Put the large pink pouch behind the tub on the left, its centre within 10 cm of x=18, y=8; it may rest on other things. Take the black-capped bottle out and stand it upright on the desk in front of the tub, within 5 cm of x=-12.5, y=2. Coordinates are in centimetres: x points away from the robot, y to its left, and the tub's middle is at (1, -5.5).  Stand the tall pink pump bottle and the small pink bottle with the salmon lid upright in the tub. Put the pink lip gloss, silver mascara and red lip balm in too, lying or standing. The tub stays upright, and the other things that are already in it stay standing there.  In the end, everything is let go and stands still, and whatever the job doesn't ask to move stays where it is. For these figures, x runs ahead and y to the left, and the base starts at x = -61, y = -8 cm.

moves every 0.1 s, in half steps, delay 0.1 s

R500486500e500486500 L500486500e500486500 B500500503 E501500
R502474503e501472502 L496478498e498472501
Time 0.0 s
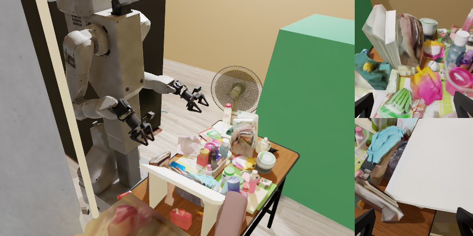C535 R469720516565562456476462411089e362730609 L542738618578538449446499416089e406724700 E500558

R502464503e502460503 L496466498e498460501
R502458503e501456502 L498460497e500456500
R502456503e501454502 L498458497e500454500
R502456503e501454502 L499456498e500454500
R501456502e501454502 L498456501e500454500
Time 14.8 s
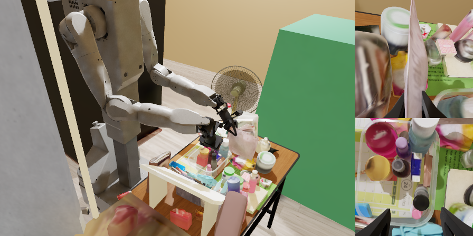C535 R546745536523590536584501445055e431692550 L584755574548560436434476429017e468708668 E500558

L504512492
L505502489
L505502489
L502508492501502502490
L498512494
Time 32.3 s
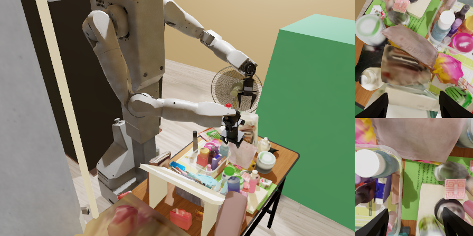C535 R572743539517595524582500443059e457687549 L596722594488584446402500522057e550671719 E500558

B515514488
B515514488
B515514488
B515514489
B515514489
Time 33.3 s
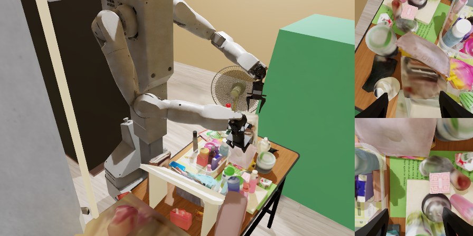C535 R579743531518595523578500438059e465687547 L606722584485584447404500527057e568671711 E500558

B515514488
B515514489
B515514489
B515514489
B515514489
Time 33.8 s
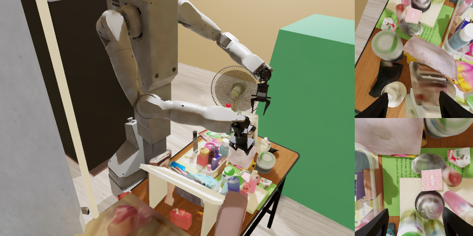C535 R582743526519595523577500436059e468687546 L610722579483584448405500530057e576671707 E500558

B515514489
B515514489
B515513489
B515513489
B515513489
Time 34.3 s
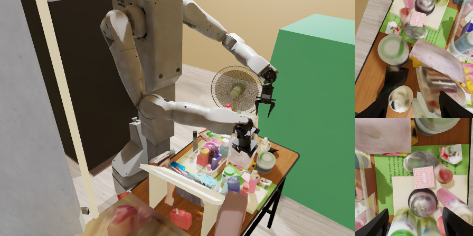C535 R585743522520595522575500433059e472687545 L615722574481584448406500533057e585671703 E500558

B515514489
B515514489
B515514489
B515514488
B515514488
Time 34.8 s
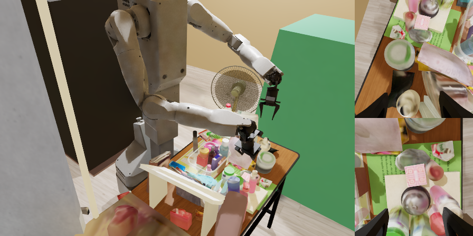C535 R588743517520595522573500431059e476687544 L620722569480584449407500536057e593671698 E500558

B515514489
B515514489
B515514489
B515514489
B515514489
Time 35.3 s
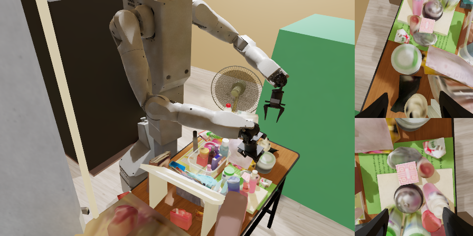C535 R591743513521595521570500429059e479687543 L624722563478584449408500539057e601671693 E500558

B515514489
B515514489
B515513488
B515513489
B515513489
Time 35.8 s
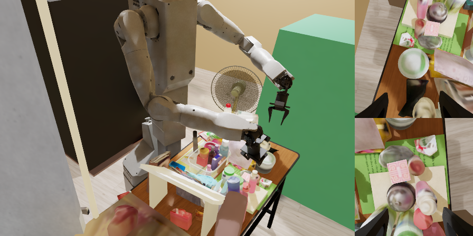C535 R593743508522595520568500427059e483687541 L628722557477584450409500541057e609671688 E500558

B515514488
B515514489
B511511492
B507507496
B504504498
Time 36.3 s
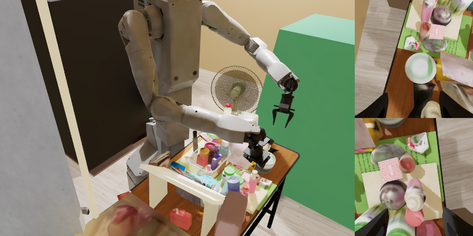C535 R596743503522595520566500425059e486687540 L632722552475584451410500544057e616671683 E500558

hold
hold
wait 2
R496516502
R495534504
R492546505
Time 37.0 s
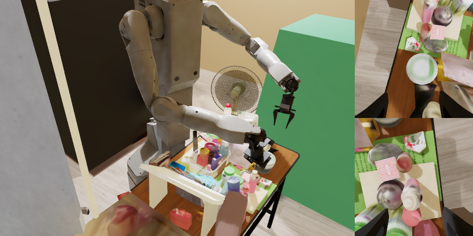C535 R596744502523596519566499425059e487687540 L632722551475584451410500544057e618671683 E500558

R492554509
R496554509
R501546510
R502526508
R501522506
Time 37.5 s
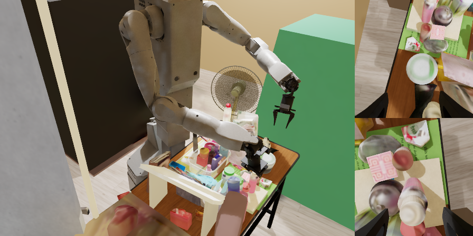C535 R594756502522596519566500424059e488688542 L632722551475584451410500544057e618671683 E500558

R501526503
R500526504
R501516506
R502512504
R502514504
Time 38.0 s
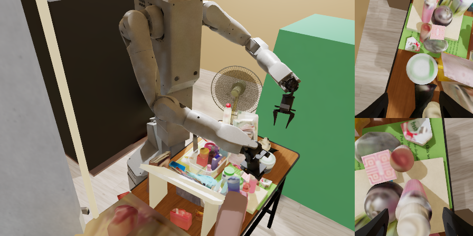C535 R594762502522596519566500425059e489688544 L632722551475584451410500544057e618671683 E500558

R501514503
R501514503
R502514504
R502508504
R502502504502500501470e500494493
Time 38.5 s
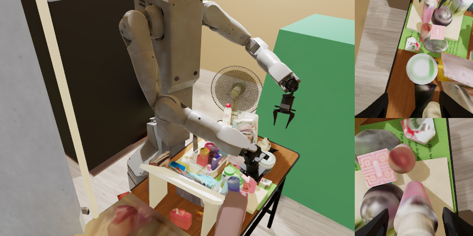C535 R594766502522596519566500425059e491688544 L632722551475584451410500544057e618671683 E500558

R501498503502500501470e497494491
R499496497500500500483
R500494496498502499492
R501494498500500500492
R498498499500500500493
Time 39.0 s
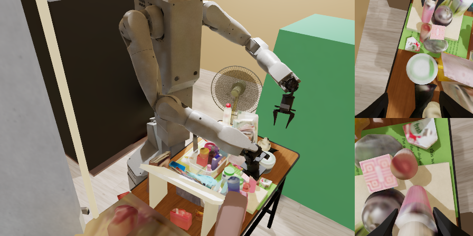C535 R595766504522595520566501425038e491688544 L632722551475584451410500544057e618671683 E500558

hold
hold
hold
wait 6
R503476499
R504452500
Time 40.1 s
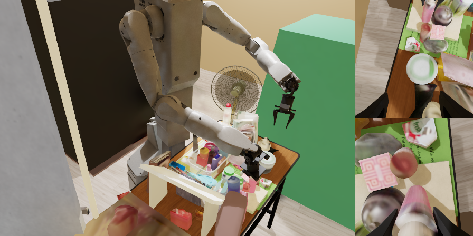C535 R595766504522596520566501425038e491688544 L632722551475584451410500544057e618671683 E500558

R506430499
R505422496
R503438492
R491440492498504499490
R482434495500508500490
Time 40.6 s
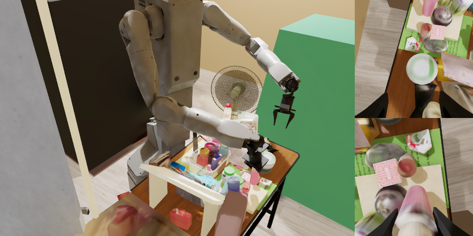C535 R596751504522595520566501425038e487688541 L632722551475584451410500544057e618671683 E500558

R476424496500508500490
R483456494
R479458496498504499490
R469448497500508500490
R465430503499508497490
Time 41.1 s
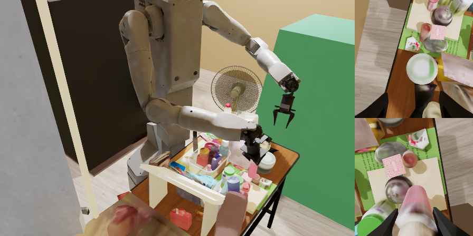C535 R591738504523595519561501421038e479689537 L632722551475584451410500544057e618670683 E500558

R473454494499506497490
R460466488 Le507488500
R443470489501504498490e435496472 Le507488500
R434462495e421494471 L503496499
R444476483 L502494497
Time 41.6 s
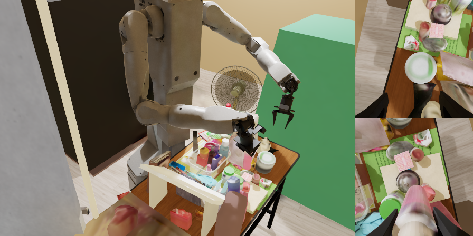C535 R582726505526595519559500419038e468689533 L632723552475584452410499545057e618670683 E500558

R445488479498500496490 L495496490500504500500
R436492485 L489502484500508500500
R426494497502496497490e418496487 L488502478501512498500
R442498494e435488482 L489504484501508498500
R436500480498498499490 L486504474501512498500
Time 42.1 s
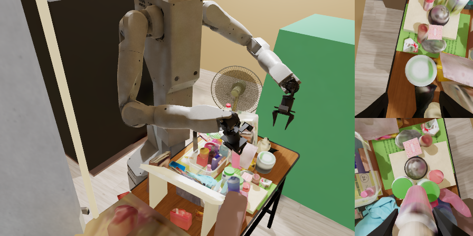C535 R567723503528594521560500420038e452689530 L630723549473584453413500549057e619670679 E500558

R434496477498498496490 L478506467502518497500
R427494488502496494490 L476506456503520495500
R444506495 L483498463499514497500
R441508493501498498490e434482491 L483498463499514497500
R434502488499496497490e427476488 L481506464502518497500
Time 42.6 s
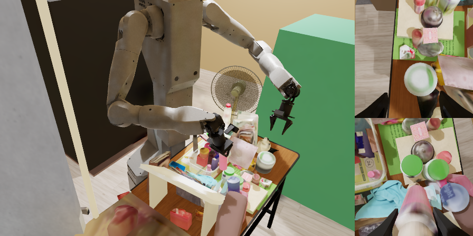C535 R552723499531593521561498421038e437688529 L625725542469586459421501561057e620671670 E500558

R419492481 L475512458505522496500
R439496477498500499490 L480500461501516498500
R442500486501498498490 L480498461499516497500
R434502491502496497490 L477504461500520496500
R425502495e423474505 L478510457503522495500
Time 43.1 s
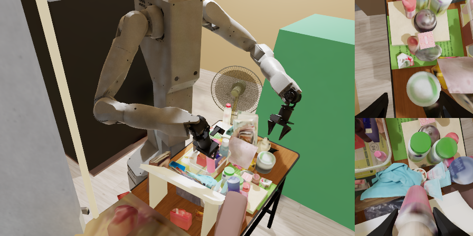C535 R538722495533592521563495423038e422684528 L621727534466588466432501573057e621672659 E500558

R444504490498500499490e442474501 L479502465501516498500
R444502483498500499490 L473504457502520497500
R448496485 L467514452504530493500
R466496497 L462516437503536492500
R484504502 L449510431502536497500
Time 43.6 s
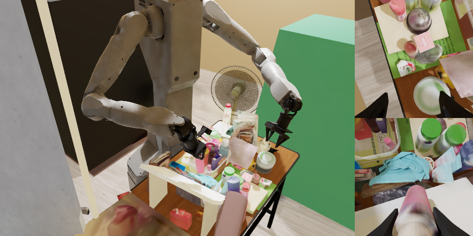C535 R525721493535591522564494424038e409680529 L615732526464591478449501586057e620673645 E500558

L449510431502532497500
L451514435499526497500
L451518440500524500500
L448524445502524501500
L445526445500526500500
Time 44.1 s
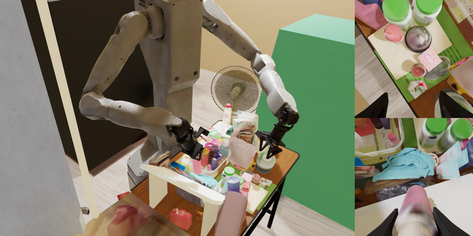C535 R522723493534592522564495423038e407679530 L603737511461591489473501596057e614674625 E500558

L445522448500526500500
Re495490492 L444522450500526500500
Re495488492 L447524449500526500500
R498496496 L448522452500524500500
R496496495 L454528461500520500500
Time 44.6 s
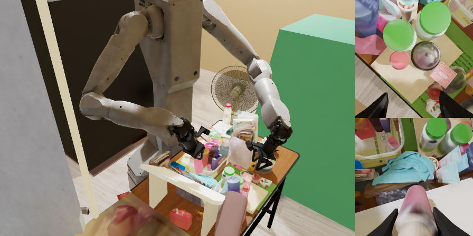C535 R524723494535591523565494424038e408679529 L591744500460592498495500600057e605675608 E500558

R498496496 L463530469500516500500
L474530478501512498500
L479526481501510498500
L485514486500508500500
L494512491
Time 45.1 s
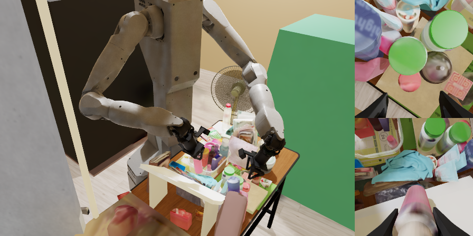C535 R523722493535591522564494424038e408679529 L584751494460592504508500600057e597675598 E500558

L496514495
L499518497
L497518501
L497516501
L496516500
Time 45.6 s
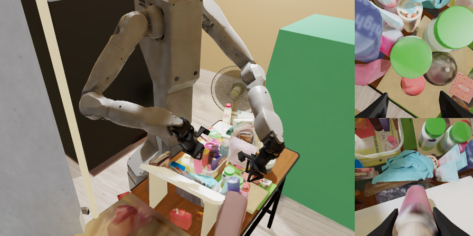C535 R523722494535591522564494424038e407679529 L583754493460592504509500600057e594675595 E500558

L496514500
L497510501
L497504501
hold
hold
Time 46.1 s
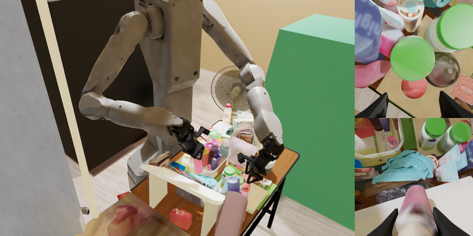C535 R523722494535591522564494424038e407679529 L583756493460592504509500600057e593675594 E500558

L499520502
L496540502
L496548502
L493540500
L493532500
L494522501
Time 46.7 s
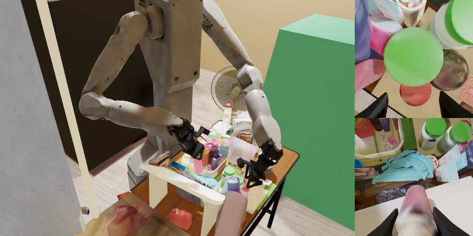C535 R523722494535591522564494424038e407679529 L583764492460592503509501600057e589675591 E500558

L496518502
L497516501
L499518502
L497516501
L497514501
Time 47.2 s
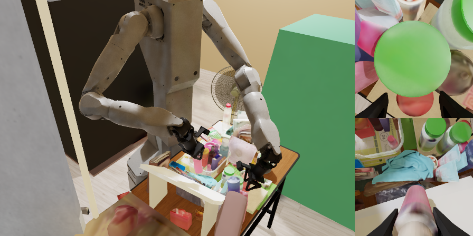C535 R523722494535591522564494424038e407679529 L583768493460592503509500600057e585676589 E500558

L497514501
L497510501
L497504501500502500476
L498500499500502500476
L500500500500500500487
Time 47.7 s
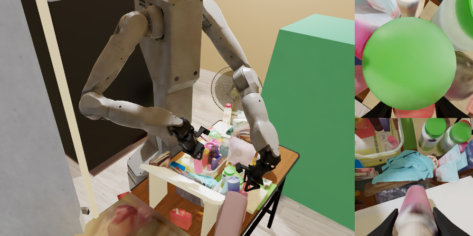C535 R523722494535591522564494424038e407679529 L582771493460591504510500600044e583676587 E500558

L499500502500500500493
L499500502501500498493
L500500500500500500493
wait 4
L504476500
L510454499
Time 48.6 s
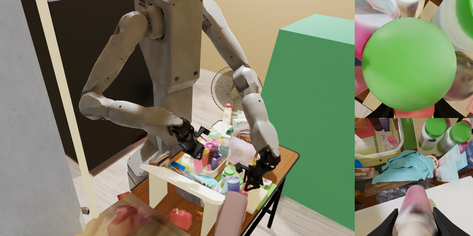C535 R523722494535591522564494424038e407679529 L582771493460592504510500600041e584675588 E500558

L517432506
L525424509
L534412532499512497490
L539408554500524496490
L516410572499532497490
